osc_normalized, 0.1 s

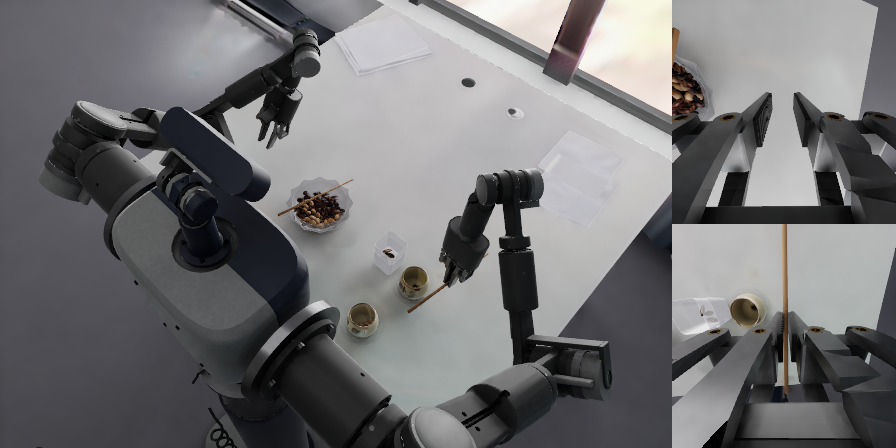R 442 -178 171, 1 2 -100, -15 -99 -2, 5. L 439 445 163, -27 24 -93, -6 96 26, 25. Camera -158 -403 1240, 41 40 -82, 70 -71 0

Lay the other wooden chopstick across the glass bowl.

[0.020, 0.145, -0.032, 0.044, 0.004, 0.001, 0.97, 0.000, 0.000, 0.000, 0.000, 0.000, 0.000, 0.35]
